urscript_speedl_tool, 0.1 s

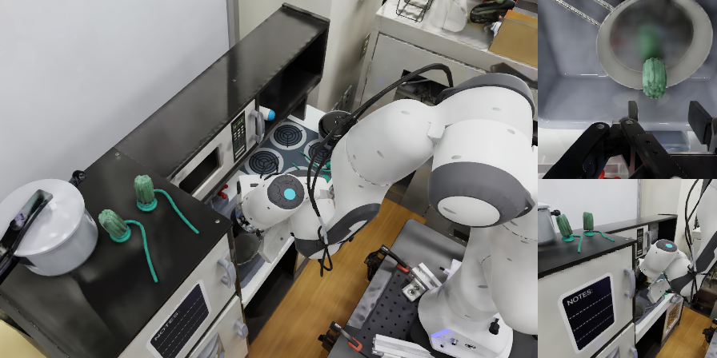R -102 939 518, -39 89 25, -55 -1 -83, 51. Camera 964, 0 81 59, 100 0 0

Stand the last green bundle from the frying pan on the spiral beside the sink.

speedl(in_tool([0.000, 0.000, 0.000, 0.00, 0.00, 0.00]), a=5)
rq_move(110)
